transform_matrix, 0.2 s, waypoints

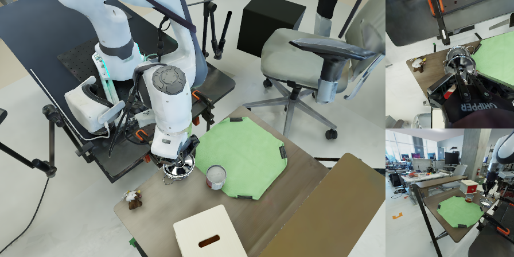R 456 -90 104, 2 0 -100, 20 98 1, 18. Camera 760 -299 810, -43 37 -82, 65 76 0
matrix: -0.979 0.202 0.023 0.456 0.202 0.979 0.001 -0.090 -0.023 0.005 -1.000 0.104; gripper: 0.018

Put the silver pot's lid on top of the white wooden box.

matrix: -0.980 0.197 0.010 0.494 0.197 0.980 -0.003 -0.105 -0.010 -0.001 -1.000 0.156; gripper: 0.000
